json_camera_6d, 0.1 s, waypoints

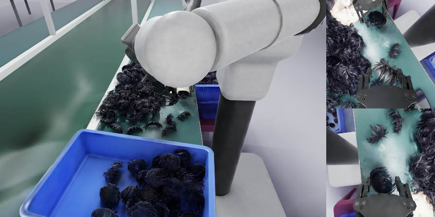R 88 -65 949, -7 99 13, -99 -9 13, 57. L 17 -38 790, 28 50 82, 81 34 -48, 61. Camera 537, 0 -81 -58
{"right": {"position": [0.088, -0.065, 0.949], "rotation": [-0.136, 0.124, -0.983, -0.988, -0.086, 0.126], "gripper": 0.057}, "left": {"position": [0.017, -0.038, 0.790], "rotation": [0.514, -0.801, 0.307, 0.811, 0.337, -0.479], "gripper": 0.061}}

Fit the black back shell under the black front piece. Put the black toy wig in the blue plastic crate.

{"right": {"position": [0.088, -0.060, 0.953], "rotation": [-0.138, 0.124, -0.983, -0.988, -0.089, 0.128], "gripper": 0.050}, "left": {"position": [0.018, -0.038, 0.790], "rotation": [0.517, -0.800, 0.306, 0.809, 0.339, -0.480], "gripper": 0.054}}
